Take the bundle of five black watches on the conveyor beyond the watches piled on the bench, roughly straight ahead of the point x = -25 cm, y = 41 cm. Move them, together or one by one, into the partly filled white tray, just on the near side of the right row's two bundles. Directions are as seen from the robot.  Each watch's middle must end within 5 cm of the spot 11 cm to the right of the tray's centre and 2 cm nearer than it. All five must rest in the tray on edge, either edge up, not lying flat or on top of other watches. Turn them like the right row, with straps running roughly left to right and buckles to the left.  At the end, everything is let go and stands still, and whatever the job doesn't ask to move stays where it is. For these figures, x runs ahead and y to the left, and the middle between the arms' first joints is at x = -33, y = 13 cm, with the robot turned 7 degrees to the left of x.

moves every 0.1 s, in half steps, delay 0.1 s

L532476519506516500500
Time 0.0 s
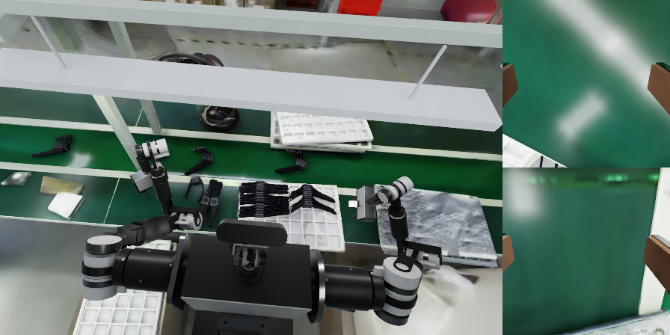C557 R628794387500596529510472595075e670786333 L395797404499600491582506557074e425787369

L563452539510530501500
L574444544512534501500
L574444544512534499500
L574444546512534499500
L574442546514534501500
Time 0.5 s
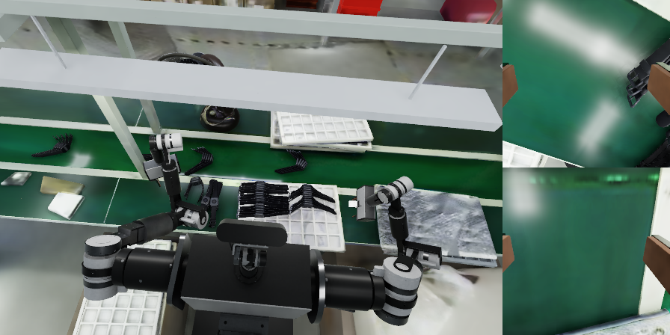C557 R628794387500596529510472595075e670786333 L414783416498600502595501530074e432779373

L572442544514534501500
L572444544512534499500e504464526
L540468525506518500500
L508492505
hold
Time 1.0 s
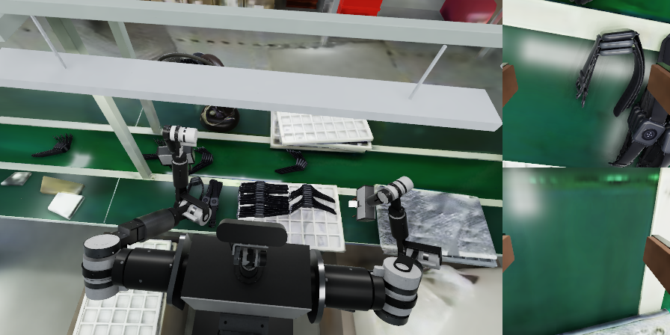C557 R628794387500596529510472595075e670786333 L427773424499599510600500509074e435772378

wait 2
L499498508504500502500e494502502
L497492534512502505500e479502510
L499484564521506506500e459502519
L505476586529508508500e440502527
L514474595533510509500e424502532
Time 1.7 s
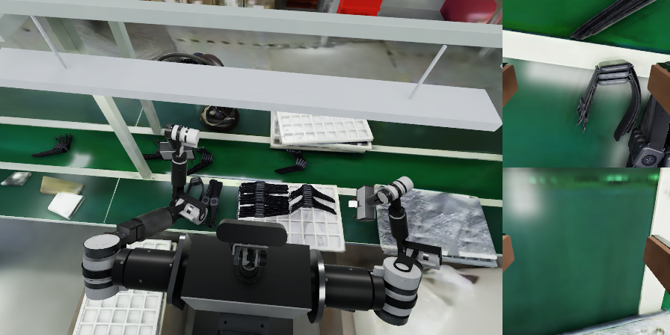C557 R628794387500596529510472595075e670786333 L428769437496597526600503506074e427772381

L528480596533514507500e412500533
L541490587529516506500e404496532
L550508570522516504500e398492530
L554530552514518501500e398488524
L551552530506516498500e401486520
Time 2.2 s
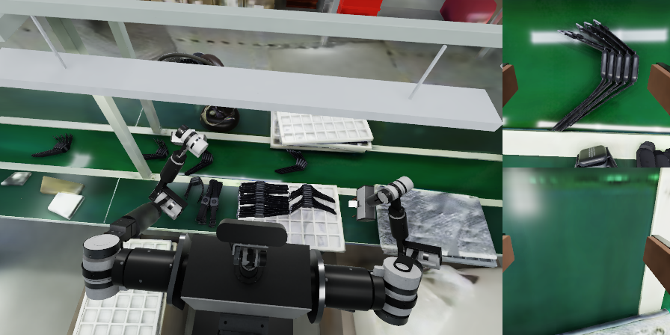C557 R628794387500596529510472595075e670786333 L441769458499587549599505492074e403771389

L541568509498512496500e407484514
L528576494492508497500e419482511
L517572487490504497500e434484505
L507560485490502497500e450486504
L501536490492502499500e470492502
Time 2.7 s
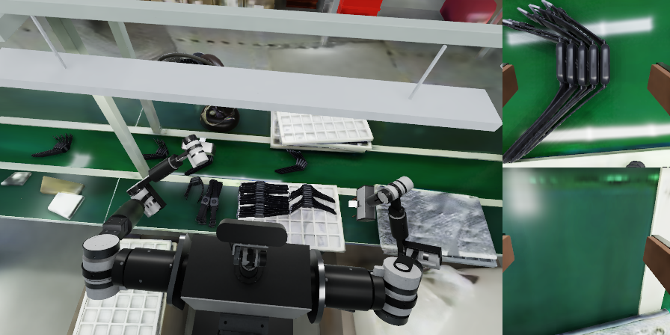C557 R628794387500596529510472595075e670786333 L449787457507590543599500485074e384767392

L498512496e490496501
hold
hold
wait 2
L503530514e496506496
L505588538e485518489
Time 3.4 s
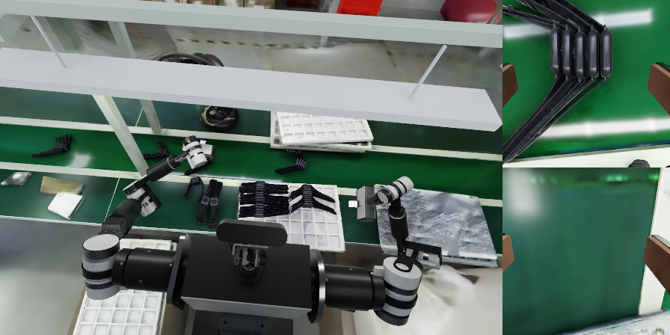C557 R628794387500596529510472595075e670786333 L449791458507591542599499484074e381767391

L499600540e483520487
L493550517e491510493
L496510502
hold
hold
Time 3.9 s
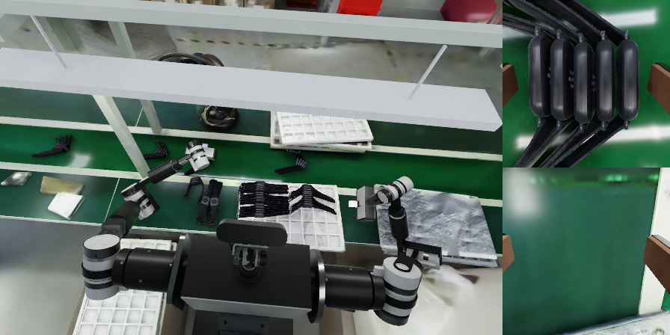C557 R628794387500596529510472595075e670786333 L449804463507591541599500484074e379769390

hold
L500502500
L500504502
L500506502
L500504502e513518491
L500504502e515520489
L502506500
L500506500
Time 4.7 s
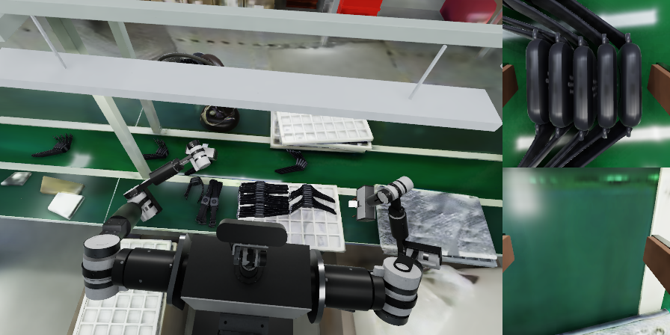C557 R628794387500596529510472595075e670786333 L449805463507591541599500484074e381771389

L500506502
L500506502
L500504502
Le509512493
Le509512493
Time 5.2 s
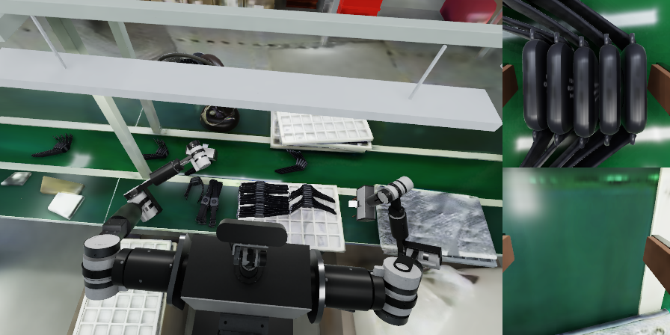C557 R628794387500596529510472595075e670786333 L449806464507591542599500484074e381772388

hold
hold
hold
hold
L500500500500500500463
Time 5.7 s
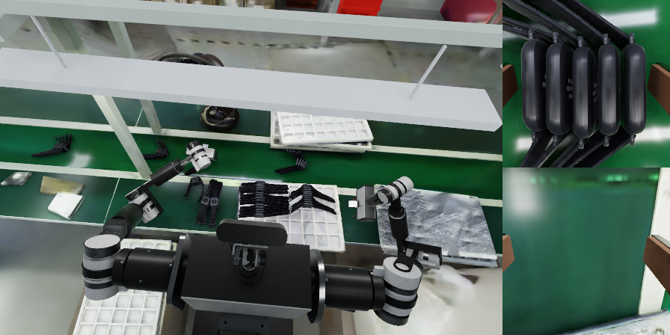C557 R628794387500596529510472595075e670786333 L449806464507591541599500484074e382773388

L500500500500500500463
L500500500500500500484
L500502500500500500490
L500500500500500500490
L500500500500500500490
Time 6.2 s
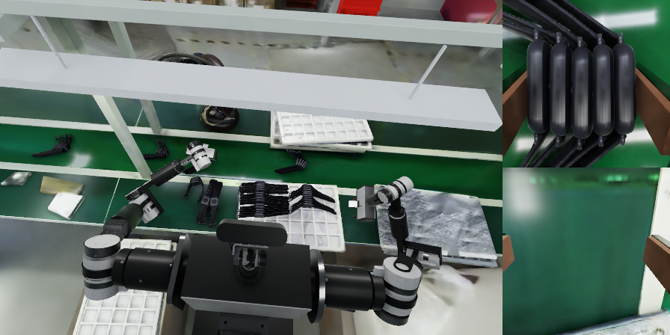C557 R628794387500596529510472595075e670786333 L449806464507591542599500484048e384772389

L506468500
L512436497
L544426498
L572432496502502500490
L588434493
L594434490500504498490
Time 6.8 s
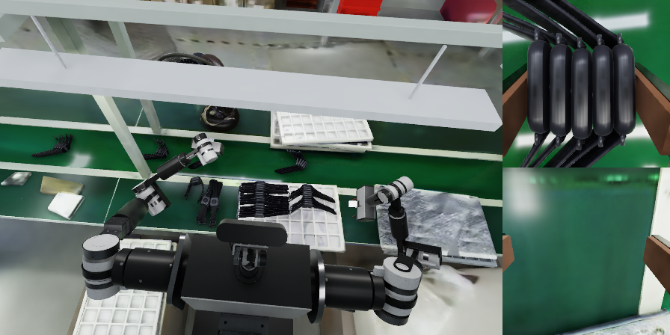C557 R628794387500596529510472595075e670786333 L462789462507591541599500483047e393765393

L554460496
L514488501
hold
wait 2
L514504501e510498499
L550518500e536494499
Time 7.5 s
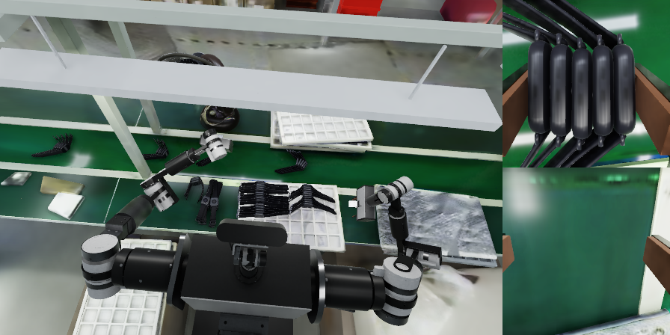C557 R628794387500596529510472595075e670786333 L470785462508591541598500482047e404759395

L594536498498502500490e568488496
L626548496496502498490e594480492
L642550488496502498490e607474487
L645548482500504500490e613468481
L637542479e608466475
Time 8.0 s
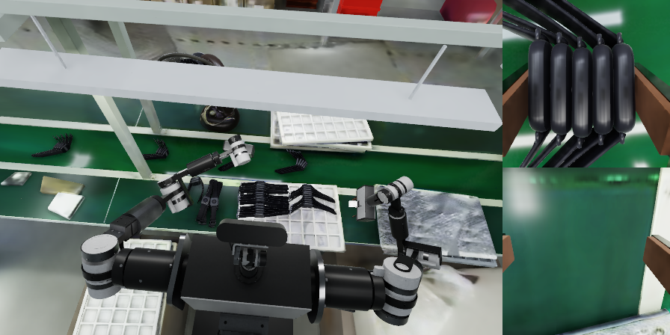C557 R628794387500596529510472595075e670786333 L503797460510591539598498480047e424755393

L614532477502502502490e598466472
L585520481504502504490e574472474
L549510488e545482484
L520502494e516494495
hold
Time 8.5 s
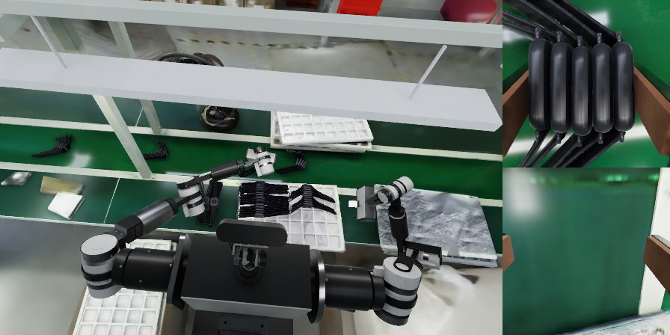C557 R628794387500596529510472595075e670786333 L522802456509591541598500479047e441749388

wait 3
L500502500
L500504500
L500504500
L500506500e502514494
L500506500e502514494
L500506498
